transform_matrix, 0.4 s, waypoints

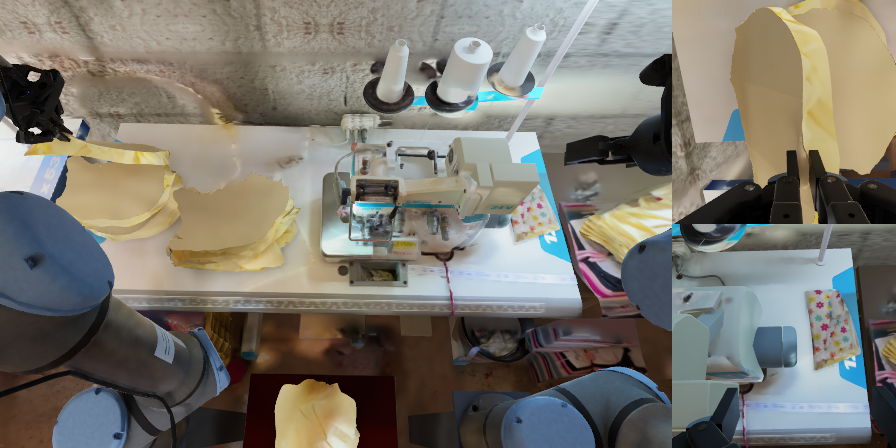R 374 -407 386, 46 0 -89, -1 -100 0, 87. L 535 549 221, 16 -2 -99, -98 10 -17, 10. Camera 12 -15 866, 45 0 -89, 2 -100 1
right matrix: 0.886 -0.007 0.464 0.374 -0.008 -1.000 0.000 -0.407 0.464 -0.004 -0.886 0.386; gripper: 0.087
left matrix: -0.101 -0.981 0.164 0.535 -0.995 0.098 -0.025 0.549 0.008 -0.165 -0.986 0.221; gripper: 0.010

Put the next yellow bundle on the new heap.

right gripper: 0.088
left matrix: -0.100 -0.981 0.167 0.452 -0.995 0.098 -0.021 0.540 0.004 -0.168 -0.986 0.193; gripper: 0.000
